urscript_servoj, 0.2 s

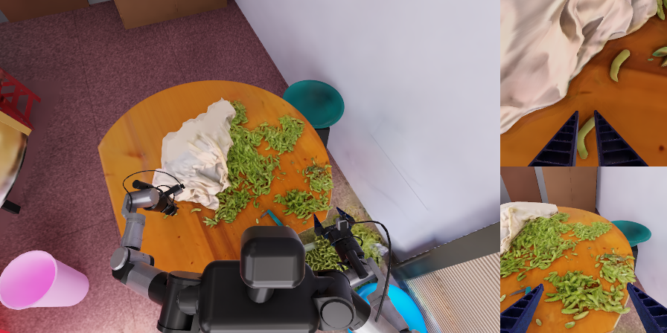R joints 41 -55 -8 -135 -21 2 -64, 346 -313 224, 93 27 -25, 28 -96 1, 103. L joints -31 54 -14 -67 75 71 147, 442 363 52, 25 -34 -91, -80 -60 0, 22. Camera -81 44 1408, 48 -3 -88, -1 -100 2
servoj([0.7193, -0.9533, -0.1473, -2.3534, -0.3717, 0.0435, -1.1182]) # right
rq_move(0) # right
servoj([-0.5346, 0.9447, -0.2397, -1.1769, 1.3105, 1.2422, 2.5615]) # left
rq_move(201) # left

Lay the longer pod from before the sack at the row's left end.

servoj([-0.5235, 0.9561, -0.2375, -1.1692, 1.3119, 1.2455, 2.5789]) # left
rq_move(205) # left
